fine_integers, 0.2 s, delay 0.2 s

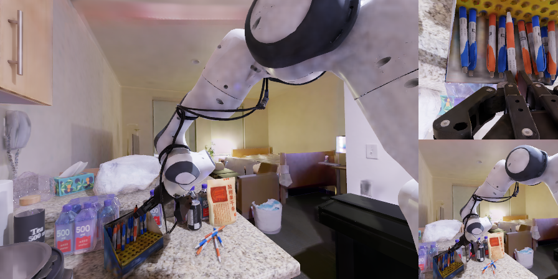R 714 102 153, 66 46 -60, -58 81 -2, 11. Camera 113 326 417, 70 -71 1, -71 -70 -2
71443,10167,15326,-6951,21246,3198,1130

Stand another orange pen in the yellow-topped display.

71513,9940,14559,-6967,21240,3150,25
